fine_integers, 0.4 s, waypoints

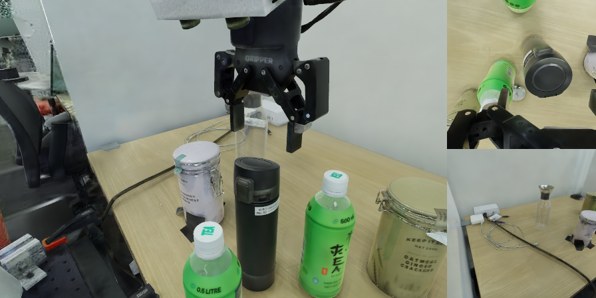R 368 -200 258, 0 0 -100, 0 100 0, 88. Camera 123 -399 404, 59 67 -45, 73 -68 -5
36766,-20016,25792,-48,31389,67,8758

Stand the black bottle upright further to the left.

36137,-19444,18649,-38,31366,77,8758
